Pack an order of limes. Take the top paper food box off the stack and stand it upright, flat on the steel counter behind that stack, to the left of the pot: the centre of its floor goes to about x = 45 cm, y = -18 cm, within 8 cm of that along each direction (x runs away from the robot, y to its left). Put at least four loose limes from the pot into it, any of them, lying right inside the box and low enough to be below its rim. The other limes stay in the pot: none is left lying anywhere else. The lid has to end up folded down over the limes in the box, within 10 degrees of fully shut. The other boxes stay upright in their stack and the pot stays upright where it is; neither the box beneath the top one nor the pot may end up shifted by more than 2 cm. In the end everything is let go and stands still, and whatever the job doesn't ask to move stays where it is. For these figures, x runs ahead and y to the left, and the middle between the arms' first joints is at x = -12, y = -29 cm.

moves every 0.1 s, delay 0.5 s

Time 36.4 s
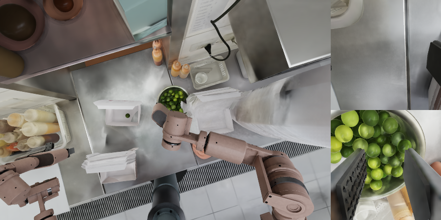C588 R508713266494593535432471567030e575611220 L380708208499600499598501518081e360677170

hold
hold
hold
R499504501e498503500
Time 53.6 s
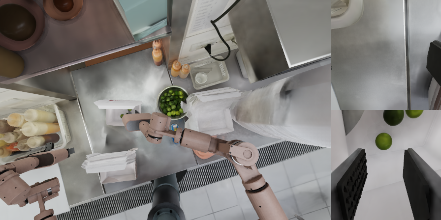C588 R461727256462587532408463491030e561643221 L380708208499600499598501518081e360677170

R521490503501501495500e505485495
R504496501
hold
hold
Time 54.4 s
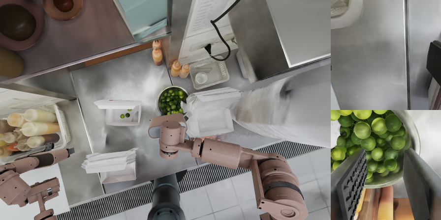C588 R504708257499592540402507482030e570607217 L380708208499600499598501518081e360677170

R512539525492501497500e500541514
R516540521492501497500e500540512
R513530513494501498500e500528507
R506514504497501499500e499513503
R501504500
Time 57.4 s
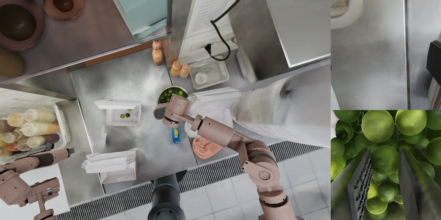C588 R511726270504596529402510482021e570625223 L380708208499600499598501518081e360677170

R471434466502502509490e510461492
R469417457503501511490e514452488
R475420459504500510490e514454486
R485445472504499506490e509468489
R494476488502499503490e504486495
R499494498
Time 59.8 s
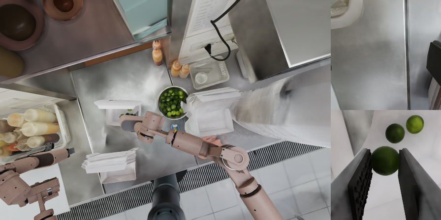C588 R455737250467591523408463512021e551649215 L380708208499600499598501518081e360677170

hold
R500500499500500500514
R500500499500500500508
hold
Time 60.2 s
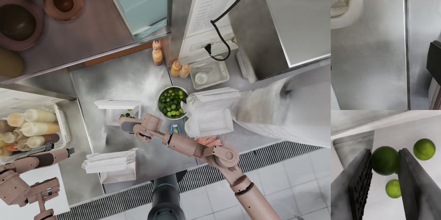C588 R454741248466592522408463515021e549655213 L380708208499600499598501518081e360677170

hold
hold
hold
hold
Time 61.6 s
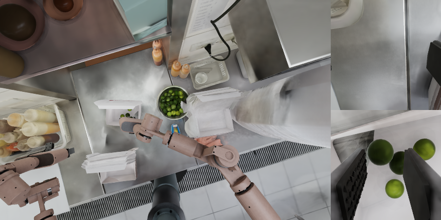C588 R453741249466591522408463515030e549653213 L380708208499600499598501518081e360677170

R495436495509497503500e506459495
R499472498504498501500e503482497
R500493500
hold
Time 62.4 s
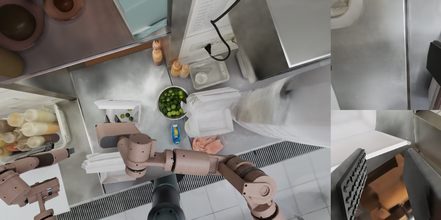C588 R444683250454579541414450499030e553622214 L380708208499600499598501518081e360677170

R538529605495529515500e523533520
R528521558498515507500e514520511
R509507514500504501500
R499500499
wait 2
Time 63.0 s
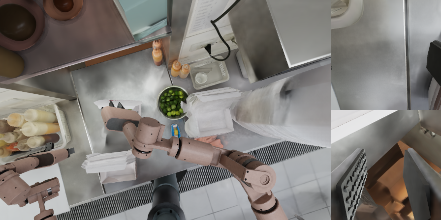C588 R450688272454575548422440519030e555626217 L380708208499600499598501518081e360677170

hold
R497505495498500501500e500501500
R491520484494501504500e498504500
R485538469490503506500e496508499
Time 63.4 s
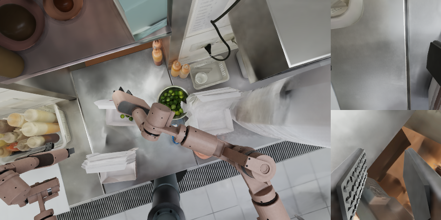C588 R455692280457574551426438527030e559631219 L380708208499600499598501518081e360677170

R483554457486505507500e494511498
R484562448483506508500e492512497
R490563447482507507500e493511497
R496558451483507505500e493510497
R500546461486506503500e494508497
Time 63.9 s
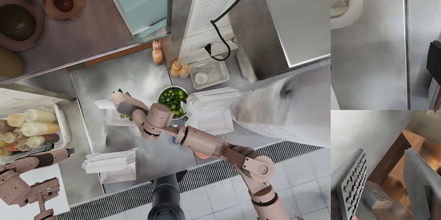C588 R452696277454575548430436532030e558631219 L380708208499600499598501518081e360677170

R501529476492504502500e496505498
R501512490497502501500e498502499
R500502497
R500500500
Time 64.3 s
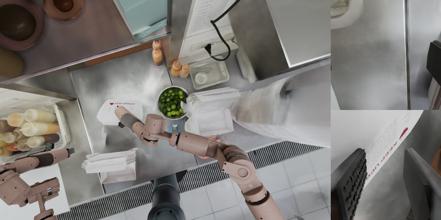C588 R447723255449580533444441557030e555636218 L380708208499600499598501518081e360677170

hold
hold
R507486501e508489504
R524455503e527462510
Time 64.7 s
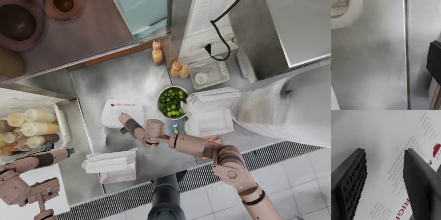C588 R447730249449581529447444563030e555636218 L380708208499600499598501518081e360677170

R539431503e542441511
R535437504e538448506
R517468503e519475501
R505491502
R500500500
hold
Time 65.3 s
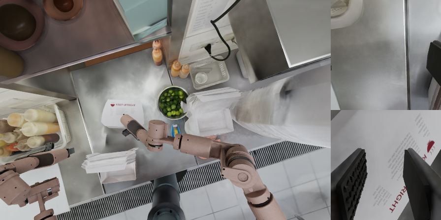C588 R453720247449582528446445563030e559630219 L380708208499600499598501518081e360677170

hold
hold
hold
hold
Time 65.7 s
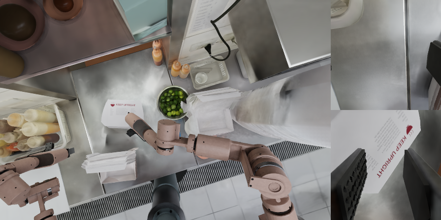C588 R459708248449581529447444563030e568618221 L380708208499600499598501518081e360677170

hold
hold
hold
hold
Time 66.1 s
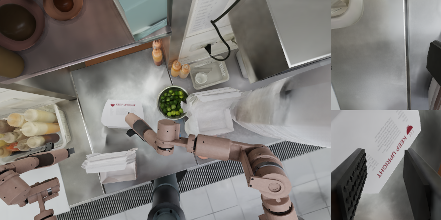C588 R459708248449581529447444563030e568618221 L380708208499600499598501518081e360677170

hold
hold
hold
hold
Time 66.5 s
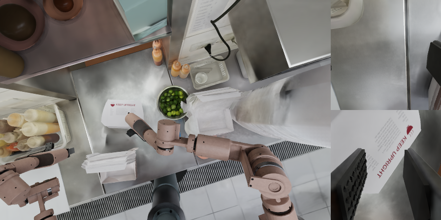C588 R460708248449581529447444563030e568618221 L380708208499600499598501518081e360677170

done
